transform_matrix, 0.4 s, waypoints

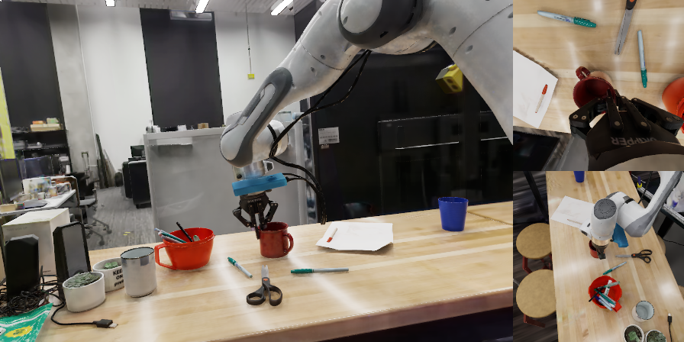R 663 -33 65, -5 -10 -99, 50 86 -11, 7. Camera -28 544 354, 76 -64 -12, -65 -76 -7
matrix: -0.863 0.502 -0.054 0.663 0.505 0.858 -0.095 -0.033 -0.002 -0.109 -0.994 0.065; gripper: 0.007

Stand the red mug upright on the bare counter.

matrix: -0.863 0.502 -0.053 0.662 0.505 0.858 -0.096 -0.033 -0.003 -0.110 -0.994 0.068; gripper: 0.042
